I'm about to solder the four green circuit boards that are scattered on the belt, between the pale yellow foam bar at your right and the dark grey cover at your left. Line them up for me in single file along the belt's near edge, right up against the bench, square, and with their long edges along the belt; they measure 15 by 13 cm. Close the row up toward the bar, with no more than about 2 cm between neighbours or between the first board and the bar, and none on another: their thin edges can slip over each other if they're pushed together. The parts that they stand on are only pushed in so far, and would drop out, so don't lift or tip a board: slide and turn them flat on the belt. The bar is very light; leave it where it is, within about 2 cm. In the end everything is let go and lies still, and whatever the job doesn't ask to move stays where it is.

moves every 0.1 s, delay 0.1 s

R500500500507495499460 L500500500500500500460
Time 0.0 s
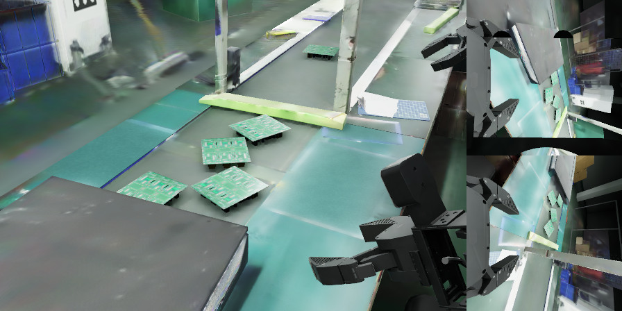C531 R633617579419558510511499599108e711632516 L530620381448559562578501563108e631625340

R500500500514490498460 L500500500500500500460
R501502500516488498460 L500500500500500500460
R502502500516489499460e515494479 L500500500500500500460
R502502500516489499460e521489481 L500500500500500500460
R505504500516489497460 L500500500500500500460
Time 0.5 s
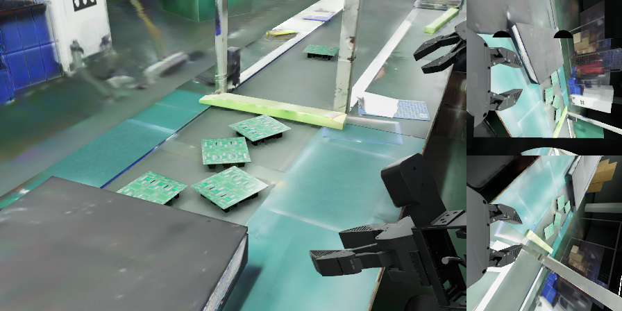C531 R631616578418557510492472596056e713632509 L530620381448559562578501563056e631625340

R504504501516489497469 L500500500500500500469
R503503501516489497483e516488493 L500500500500500500482
R501503500508493499492e515488496 L500500500500500500492
R502504500
hold
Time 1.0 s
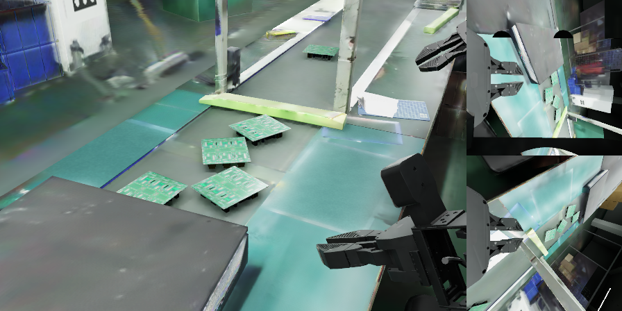C531 R632617578419557510476452584019e719628505 L530620381448559562578501563018e631625340

hold
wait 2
R497501500e499501500
R489502501e495504503
R477504504501500502500e487509508
R464503504502499504500e480514512
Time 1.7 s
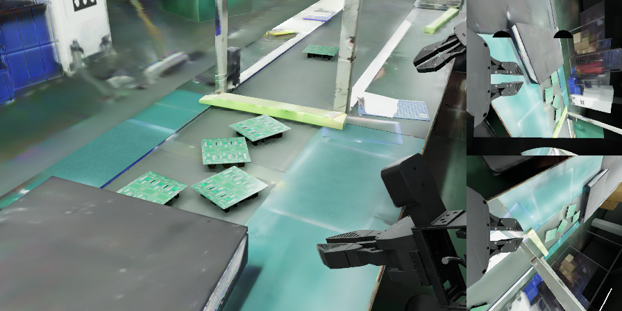C531 R630618579419557510476452584018e718629506 L530620381448559562578501563018e631625340

R453502503502499504500e473517516
R443498501503498505500e468518521
R435491498505497506500e463517523
R431485496506497506500e458516525
R428477491508497507500e455513526
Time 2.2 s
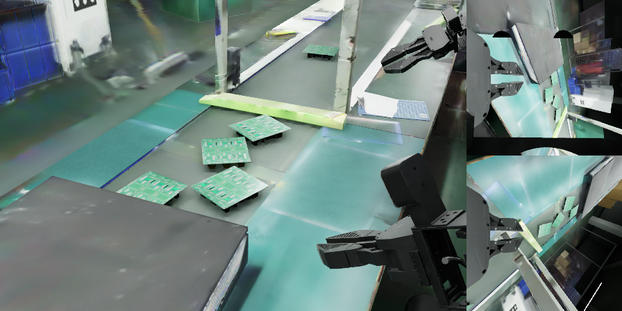C531 R605618581415551512479445581018e704636515 L530620381448559562578501563018e631625340

R427469488510498507500e454510525
R430463484511498508500e453506525
R435456480512497508500e454502524
R443453478512498508500e457499523
R451450476513499509500e460496521
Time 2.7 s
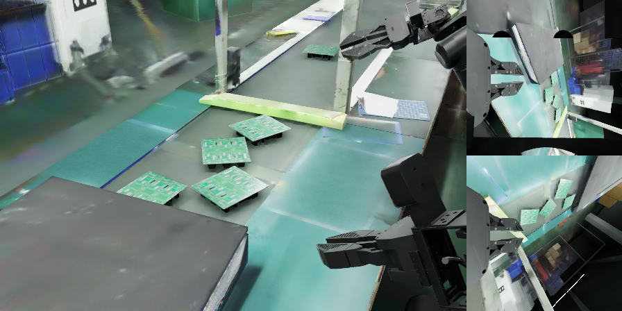C531 R572602576409538519485429569018e682640527 L530620381448559562578501563018e631625340

R459452475512499509500e465494518
R468457477511499508500e470493516
R476463481509500506500e475493513
R484471485507500505500e480494510
R490481489504500504500e488496506
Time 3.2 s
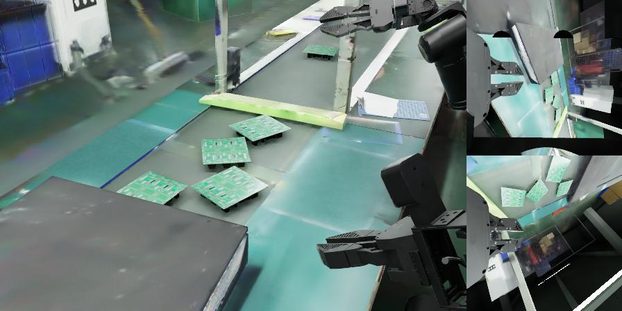C531 R555582567406522525495416554018e668637534 L530620381448559562578501563018e631625340

R497491495e495498502
R500496498
R501498500
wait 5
R497505503499501499500e499500500
R490520510496503497500e495501498
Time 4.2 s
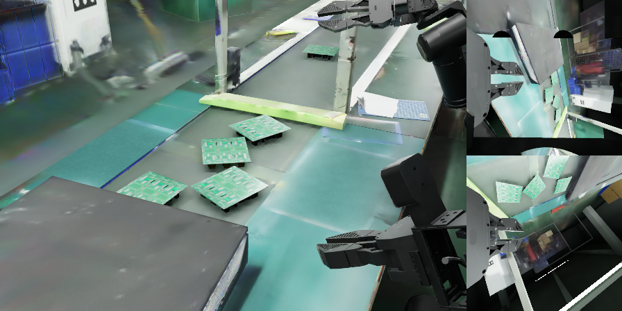C531 R554579565405519526497415553018e665637535 L530620381448559562578501563018e631625340

R479543517493507493500e491503493
R472567520491510489500e487505489
R468585514491512486500e484506485
R470597508493513483500e482506482
R474601497497513481500e480506480
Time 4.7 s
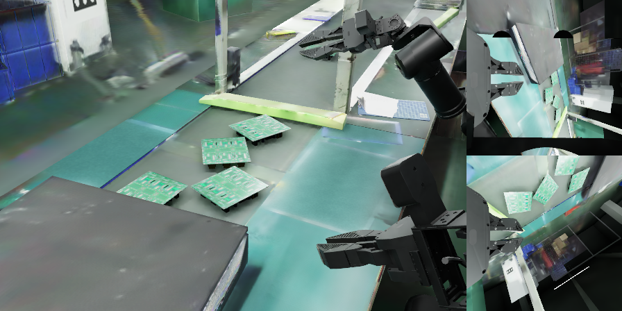C531 R543608575416538539495422563018e660638531 L530620381448559562578501563018e631625340

R481597489502513481500e480505479
R487587479508511482500e481505478
R493571474512509483500e482504478
R496553471515506485500e483502479
R497534472517504489500e485501482
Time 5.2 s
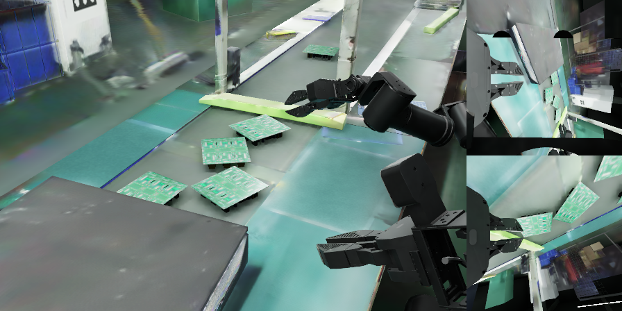C531 R537649570442553562485418555018e651641521 L530620381448559562578501563018e631625340

R498521474516502492500e489501485
R498512479513500495500e492500489
R498505486508500497500e495500493
R499503494503500499500e498500497
R499501498
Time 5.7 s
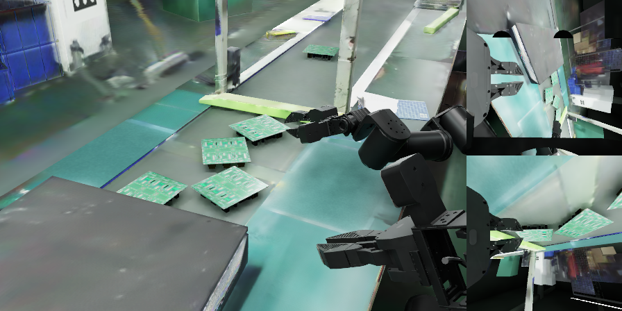C531 R537656561449543575478410537018e646641515 L530620381448559562578501563018e631625340

hold
hold
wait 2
R498507505e499500500
R492518515500500499500e497499499
R489528524e496499498
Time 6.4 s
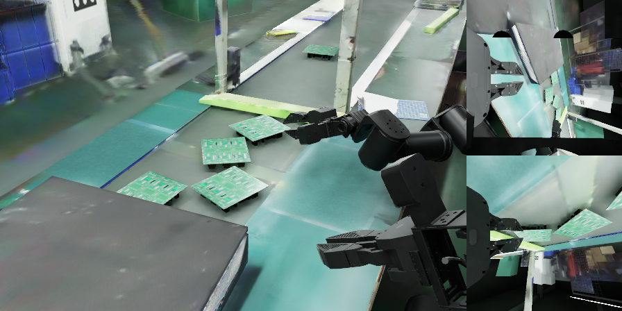C531 R536658562449543574478410537018e646641515 L530620381448559562578501563018e631625340

R492525520e496499498
R497512510e497499498
R498503502
R498500499
hold
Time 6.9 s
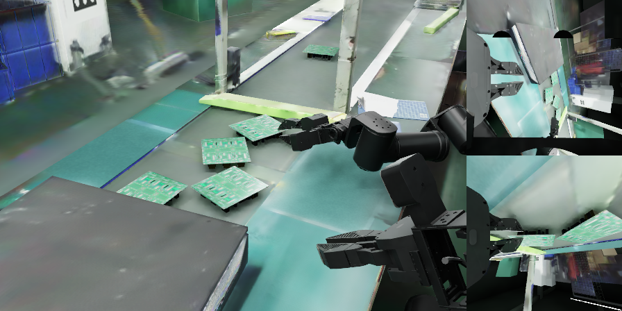C531 R533666568449543575477410537018e645641514 L530620381448559562578501563018e631625340

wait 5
R497499504
R495498507
R496499505499501500482
R499500502499500500482e496496510
R500501499499500500488e498496511
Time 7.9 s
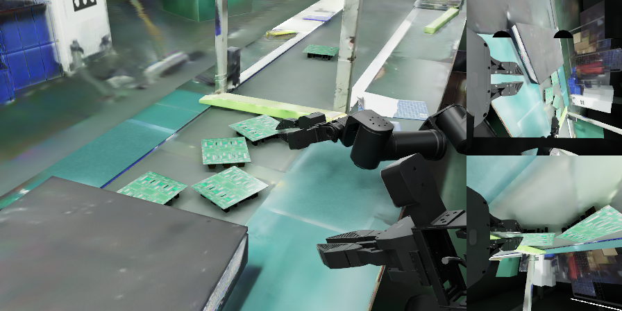C531 R532665569449543575478410537010e644640515 L530620381448559562578501563018e631625340

R501501499500500500494
R506501499500497500494
R511502499500493499494
R515503501500492499494
R516504501500493499494
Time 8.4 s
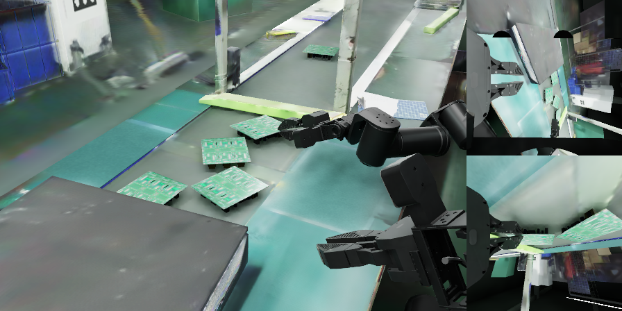C531 R534664569445543572476410535007e649640521 L530620381448559562578501563018e631625340

R515505501500493498494
R515505502500493498494e526495524
R515506502500493497494e525494524
R515505502502493497494
R514506502501493497494
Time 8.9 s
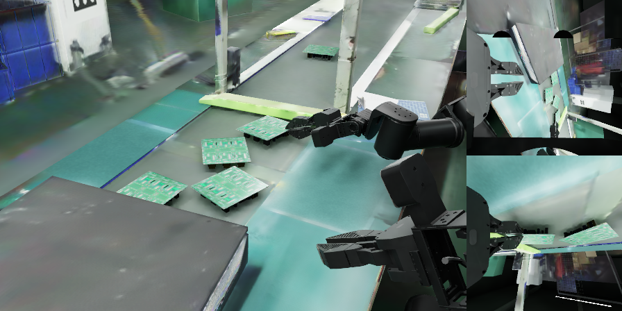C531 R539664570437542565470409530006e661639530 L530620381448559562578501563018e631625340

R514506503501492497494
R515505504500492498494
R516506504499493498494
R517506505499493499494
R517506505500493499494
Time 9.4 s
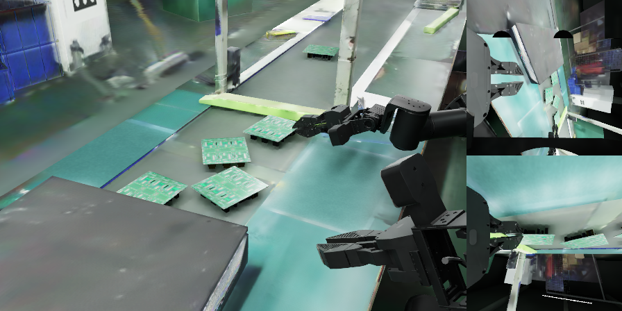C531 R544664571429542556465409524006e674635538 L530620381448559562578501563018e631625340

R518506505500494498494
R517506505499494498494
R517505505499495499494
R518505505498496499494
R517506503497497500494
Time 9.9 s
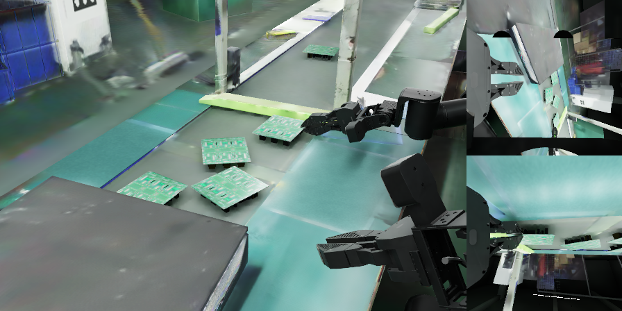C531 R551664573423542548463409521006e686628544 L530620381448559562578501563018e631625340

R517505503497497500494
R518505502497498500495
R518505502
R517506499
R517505497498501499495
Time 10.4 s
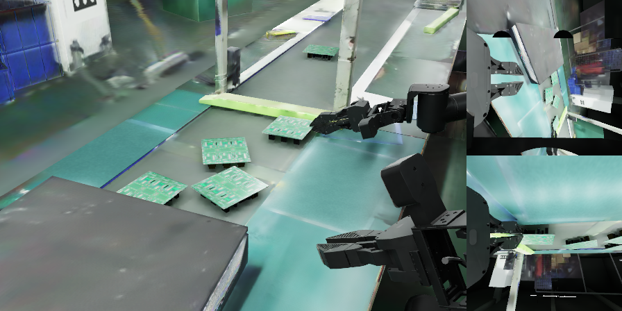C531 R558664575420542544464409522006e695623547 L530620381448559562578501563018e631625340

R513505497
R510505498499502498495
R507505498
R505506498
R503506498499500499514
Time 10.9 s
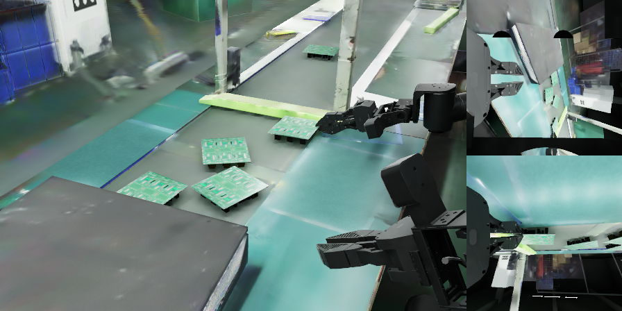C531 R562664574421543545464410523006e698622546 L530620381448559562578501563018e631625340

R503506498499500499511
R506504496499500499509
R509501494
R511496494
R511491495
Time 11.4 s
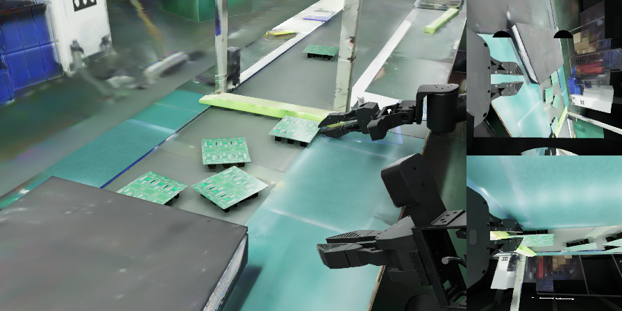C531 R565665573422544544463410524015e699621547 L530620381448559562578501563018e631625340

R509478496
R507467497
R486458491501492501500
R467458484501484501500
R475471492501489501500
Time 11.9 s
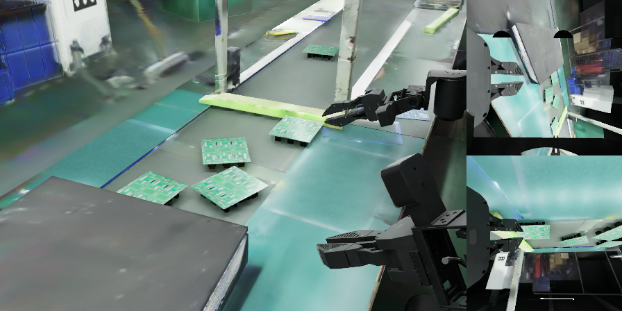C531 R564652568419545538461411522015e702615550 L530620381448559562578501563018e631625340

R491486502502497501500
R500501500
hold
hold
hold
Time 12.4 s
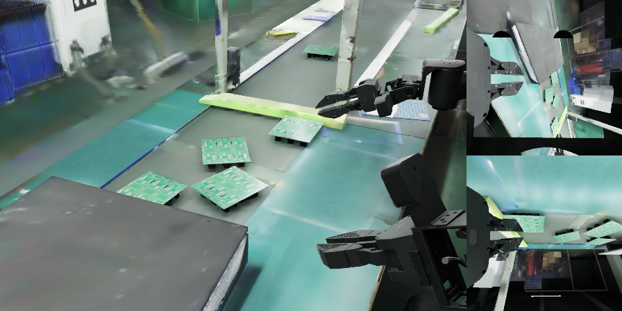C531 R559647567416543533460410518015e699613554 L530620381448559562578501563018e631625340

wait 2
R497502500e498502500
R487507500499498500500e491508499
R474513499499495500500e483515497
R461517495499492501500e473520497
R450518488499489501500e463522497
R442516481498486501500e453520497
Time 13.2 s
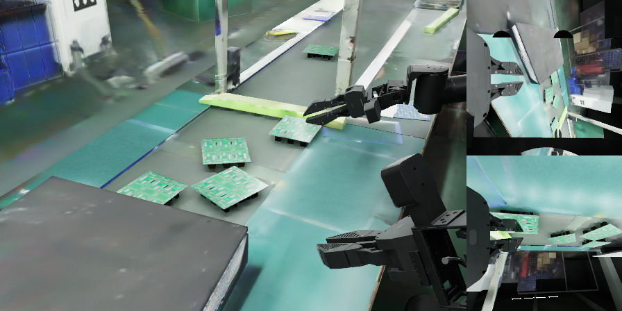C531 R548653565414544525459410515015e691617553 L530620381448559562578501563018e631625340

R438512473499484501500e447516498
R438506467500483501500e444510499
R443501463501483500500e444505499
R451497467501485500500e450500499
R463495473502488501500e461497499
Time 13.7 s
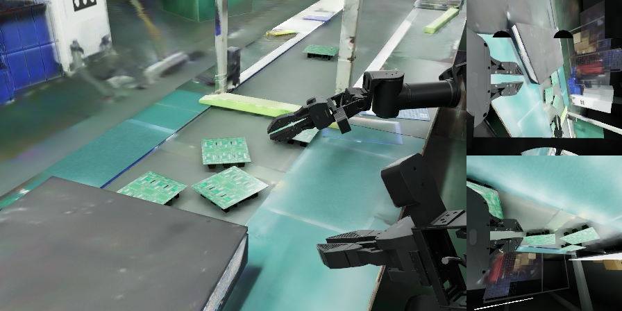C531 R520659549410544499456410503015e667623553 L530620381448559562578501563018e631625340

R477495483501493500500e475497499
R490497492501497500500e489498499
R497499497
R500501497
R500500498
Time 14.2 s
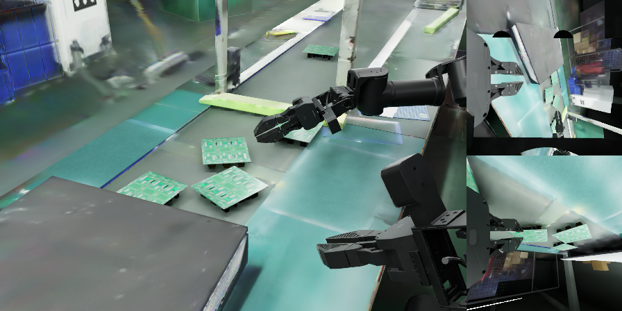C531 R512657544411544492456410498015e657623552 L530620381448559562578501563018e631625340

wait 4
R493509499e492502496
R481524497e477505489
R478529496e473505487
R487516497e484502492
R496503501
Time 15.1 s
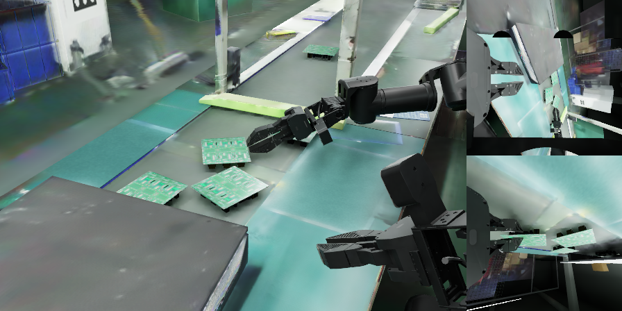C531 R506665542411544491456410498015e651624549 L530620381448559562578501563018e631625340

R499499502
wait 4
R496499502
R492498502499500500500
R494498501499500500484
R498499500499500500484
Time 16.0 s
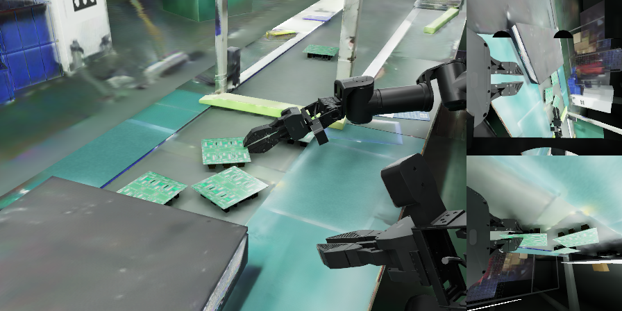C531 R504665543411544491456410498013e649624548 L530620381448559562578501563018e631625340

R501501499500499500490
R502502499500499500495
R508502500500500500495
R513502500500501499495
R513503501
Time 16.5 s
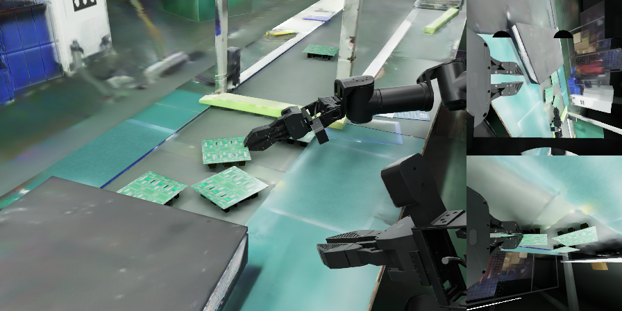C531 R505664543410543491457410498006e650624549 L530620381448559562578501563018e631625340

R514504502500502499495
R516504503500503500495
R515504503
R515504502501502499495
R516504502502503499495
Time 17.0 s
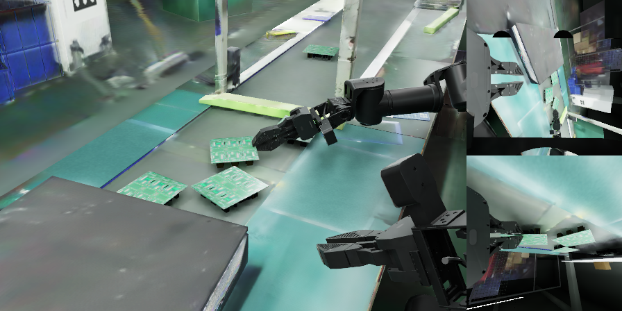C531 R511664543410543494457410499006e656625549 L530620381448559562578501563018e631625340

R515504501502503499495
R515504501502503499495
R516504501503504499495
R514504501503503499495
R515504500501503499495
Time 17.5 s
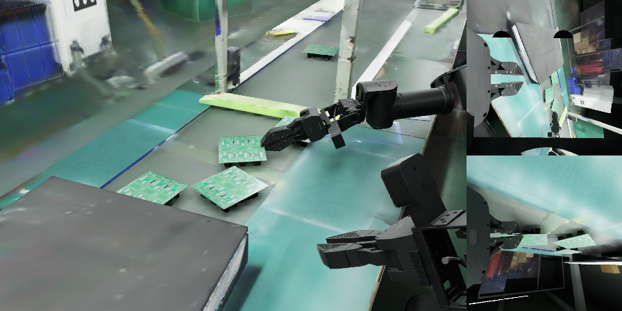C531 R517664543410543500457410498006e663626549 L530620381448559562578501563018e631625340

R517504500500504499495
R515504499500504499495
R515504499500505499495
R516503499500506499495
R514504498500505499495
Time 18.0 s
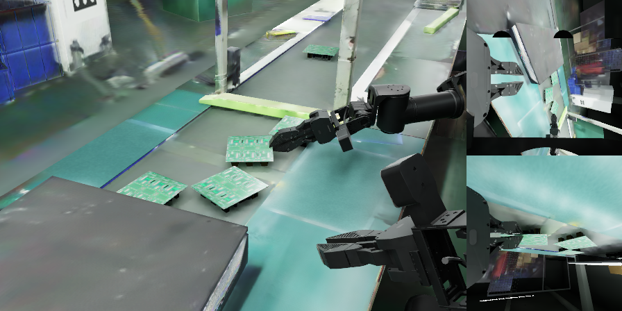C531 R523664542410543507457410501006e669628548 L530620381448559562578501563018e631625340

R514504497500505499495
R515503497500507499495
R513504496500506500495
R513504493499506500495
R515504492498508499495
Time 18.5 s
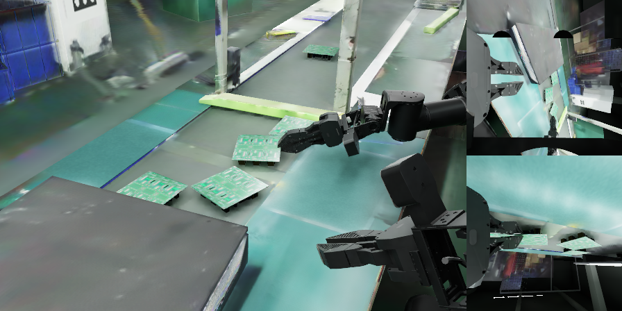C531 R529664542411543518458410505006e673631544 L530620381448559562578501563018e631625340

R512504492498506499495
R511504491497506500495
R512503492497508500495
R513504489496509500495
R513504489497509500496
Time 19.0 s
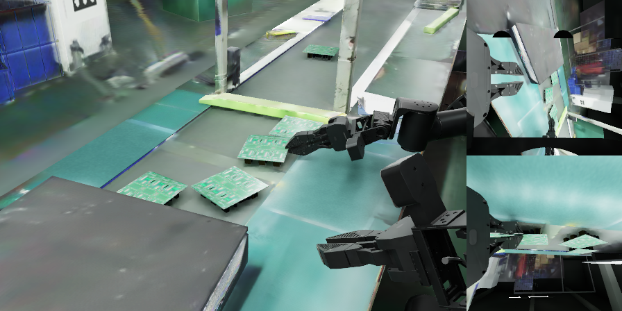C531 R535664540414543529459410514005e675635537 L530620381448559562578501563018e631625340

R513504488498510500496
R512504487498510499496
R510504486498510499496
R510504488499510500496
R507505490499506500496
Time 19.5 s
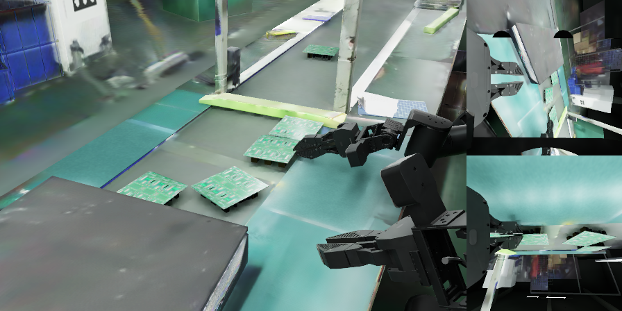C531 R540664536421543543464410522005e673641527 L530620381448559562578501563018e631625340

R505505493499503499496
R503505496
R502504497
R502504498499501499514
R501504498499501499512
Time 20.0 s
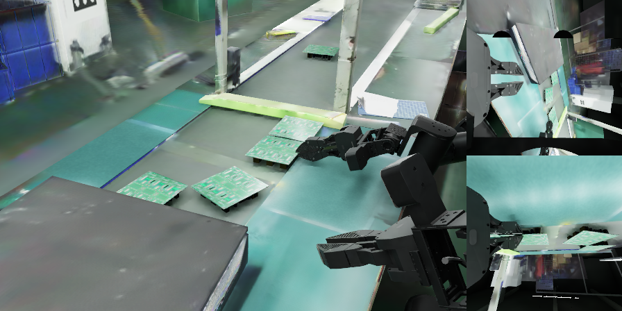C531 R542664534423543547465410525006e672643522 L530620381448559562578501563018e631625340

R505502496500500500509
R509500496
R512496495
R511492495
R508478496
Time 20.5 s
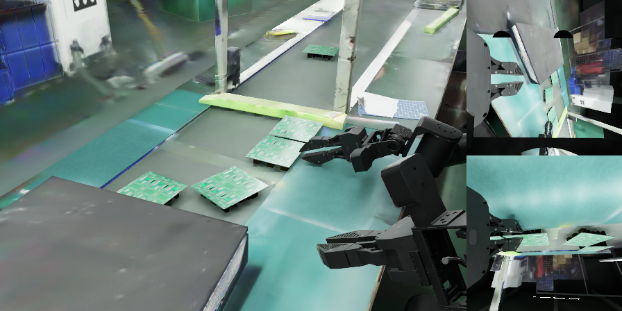C531 R545664532423543547465410525015e674642523 L530620381448559562578501563018e631625340

R506467497
R513458513499494498540
R522458527498489495540
R528454541500488495540
R528455538500486494540
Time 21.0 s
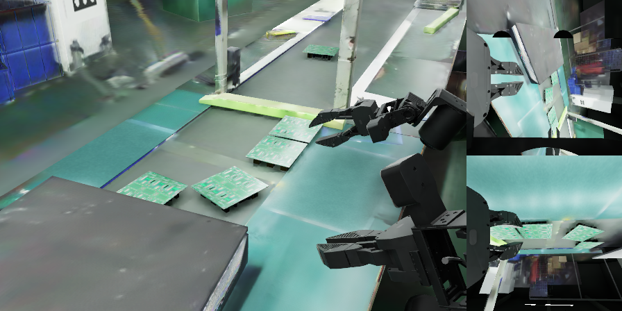C531 R552649537422550537456413524048e680634537 L530620381448559562578501563018e631625340

R529454539501486494540
R529452540501487495540
R518469525502493497529
R508485511502497499517e513478507
R502497502501499500507
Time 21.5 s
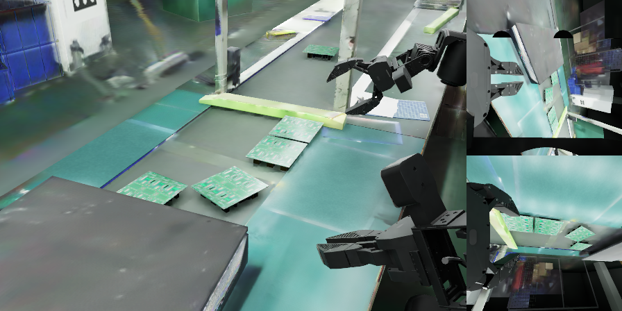C531 R563632551421557521445418515104e698604560 L530620381448559562578501563018e631625340

hold
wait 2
L499501501e499500500
L494503502499500501500e496502501
L488506505498501502500e492504501
L482509510497502503500e488505502
